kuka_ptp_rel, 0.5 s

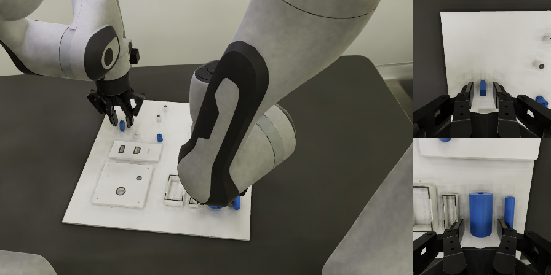R joints 29 2 2 -168 -1 169 -1, 282 -81 33, -1 0 -100, -22 -97 1, 47. L joints -3 26 -11 -125 9 150 -50, 541 109 38, 0 0 -100, -26 -96 0, 29. Camera -151 5 702, 67 -10 -74, -15 -99 0

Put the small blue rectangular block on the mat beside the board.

R: PTP_REL {A1 -0.21, A2 -0.05, A3 0.19, A4 -0.03, A5 -0.01, A6 0.00, A7 0.01}
R: GRIP(47.0)
L: PTP_REL {A1 0.02, A2 0.01, A3 0.03, A4 -0.04, A5 -0.01, A6 0.04, A7 0.05}
L: GRIP(28.7)
